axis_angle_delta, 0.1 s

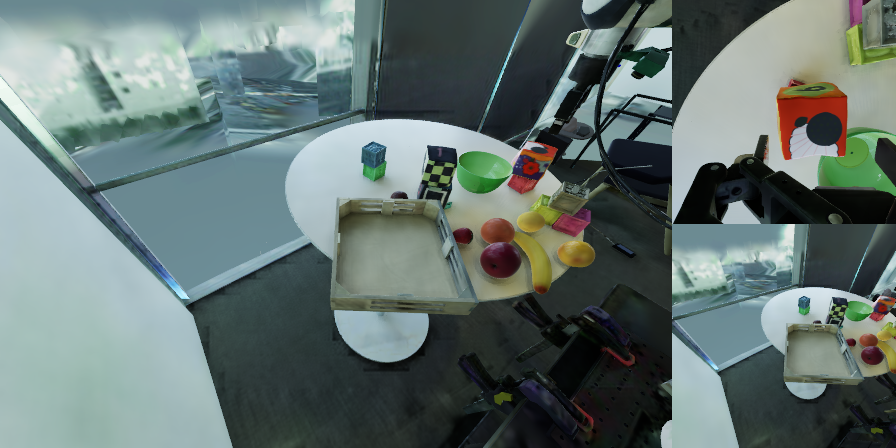R 524 -406 199, -4 -2 -100, -19 98 -1, 88. Camera 315 438 493, 58 -39 -72, -55 -83 0

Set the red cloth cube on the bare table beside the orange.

position: 1.0 -0.5 -0.9; rotation: 0.52 -0.69 0.49 1.9
